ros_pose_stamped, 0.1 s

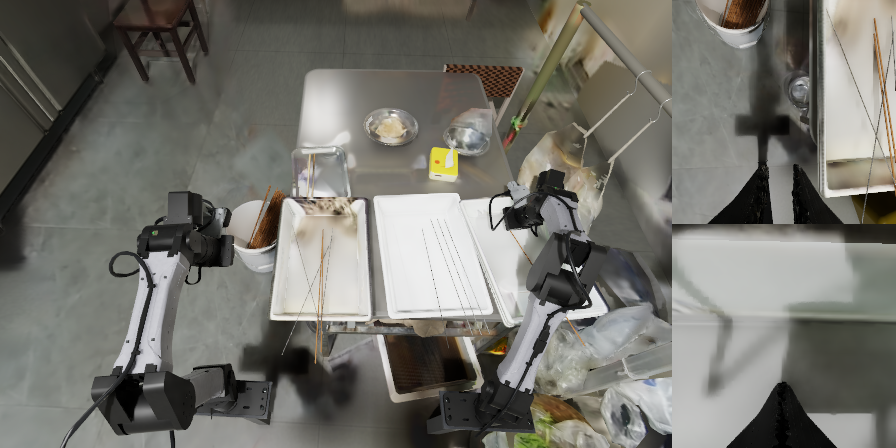R 520 -459 43, 37 6 -93, 19 -98 1, 2. L 281 315 215, 40 -14 -90, -2 -99 15, 18. Camera -105 41 951, 55 3 -84, 5 -100 0
right_pose: {position: {x: 0.5204, y: -0.4593, z: 0.0434}, orientation: {x: -0.977, y: -0.093, z: -0.189, w: 0.013}}
right_gripper: {position: 0.0016}
left_pose: {position: {x: 0.2807, y: 0.3147, z: 0.2146}, orientation: {x: 0.976, y: 0.006, z: 0.206, w: 0.074}}
left_gripper: {position: 0.0180}

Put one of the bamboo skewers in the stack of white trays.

right_pose: {position: {x: 0.5165, y: -0.4561, z: 0.0359}, orientation: {x: -0.979, y: -0.092, z: -0.179, w: 0.022}}
right_gripper: {position: 0.0000}
left_pose: {position: {x: 0.2808, y: 0.3146, z: 0.2146}, orientation: {x: 0.976, y: 0.005, z: 0.206, w: 0.074}}
left_gripper: {position: 0.0175}
